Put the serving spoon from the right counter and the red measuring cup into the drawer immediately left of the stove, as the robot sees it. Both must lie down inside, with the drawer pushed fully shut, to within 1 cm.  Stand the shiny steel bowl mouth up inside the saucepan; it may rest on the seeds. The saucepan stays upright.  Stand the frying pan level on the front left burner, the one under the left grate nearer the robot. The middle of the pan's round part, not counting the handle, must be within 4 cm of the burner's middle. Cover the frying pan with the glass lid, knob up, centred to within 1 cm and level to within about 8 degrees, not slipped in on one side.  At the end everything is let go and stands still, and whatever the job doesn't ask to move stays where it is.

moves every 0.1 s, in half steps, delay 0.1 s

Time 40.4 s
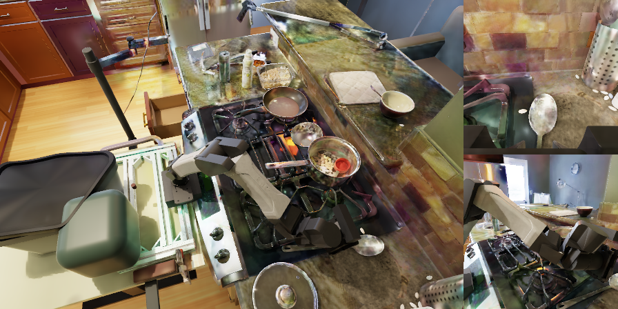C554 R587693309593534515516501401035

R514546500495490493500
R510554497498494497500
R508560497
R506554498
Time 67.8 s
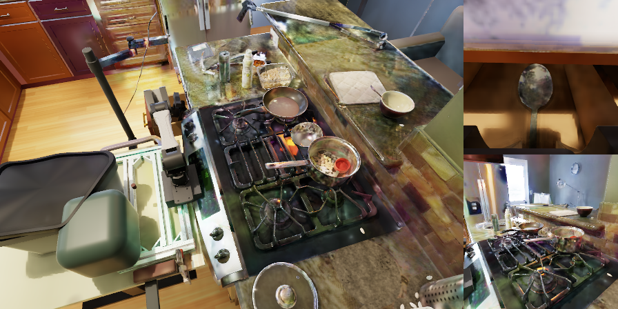C554 R446759499590536525526500404043

hold
hold
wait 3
R498496501
R500496503
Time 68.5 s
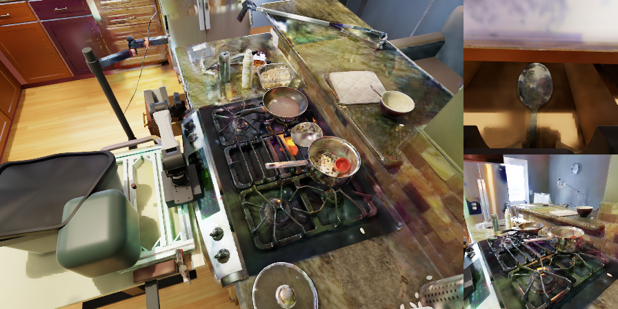C554 R445759499590536524526500404043

R500496503
R500494503
R500494503
R500494503
R500494503
R500494503
R500496503
R500496503
R500496503
R501496502
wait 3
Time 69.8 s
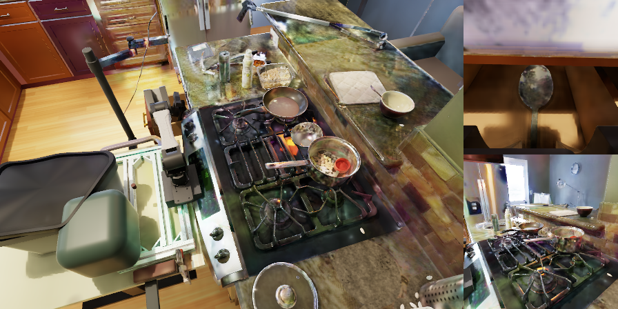C554 R445758499590537525526500404043

R502504499
R502504499
R499494498
R496486498
R492472496500500503500
R488458496
R472424495502496516500
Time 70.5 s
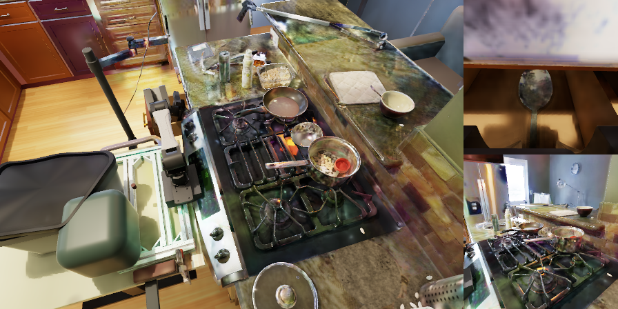C554 R445756498590537524526499404043

R460398496504492529500
R451382493504488541500
R445380509509484550500
R447388501508478553500
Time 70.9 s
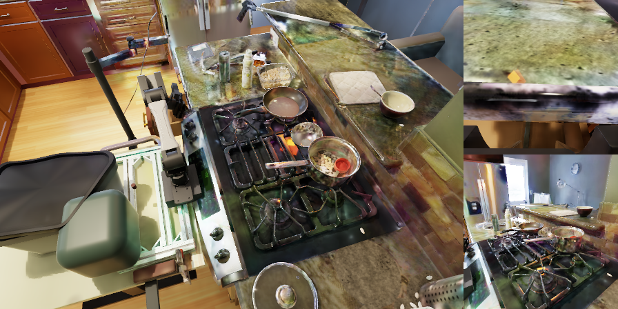C554 R442739494584548526529501404042

R452402487505472553500
R471406469502466548494
R483402463503462542494
R512400465507462537494
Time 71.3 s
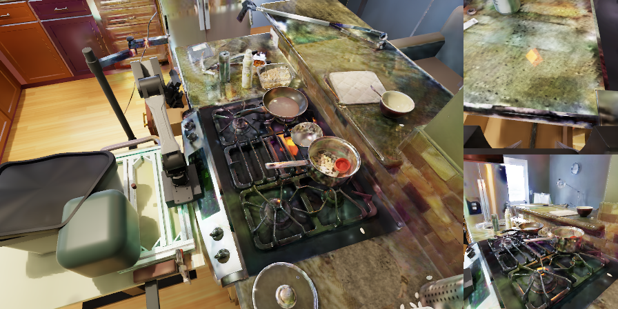C554 R436719489566566537539512409036

R531402471507460534500
R539422482506464530500
R539442490502466528500
R524468495499470520500
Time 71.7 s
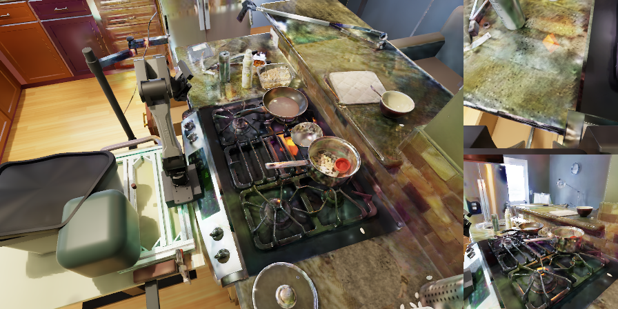C554 R443702482547574548549524416034

R514488495495474518500
R502502496495480511500
R493508497495486506500
R494510499497492502500
